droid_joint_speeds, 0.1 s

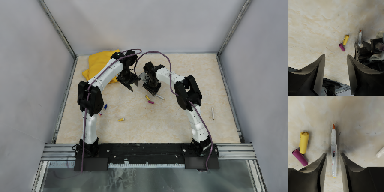R joints 33 131 103 -52 -5 -25, 379 -61 17, 8 19 -98, 84 -54 -3, 25. L joints -28 121 113 -76 -1 -79, 362 73 132, 9 -4 -99, 76 -64 10, 39. Camera -164 -20 961, 48 3 -87, 0 -100 -3

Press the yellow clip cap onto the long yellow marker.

[-0.12, 0.27, 0.78, -1.05, 0.25, -0.15, 0.71, 0.00, 0.00, 0.00, 0.00, 0.00, 0.00, 0.57]
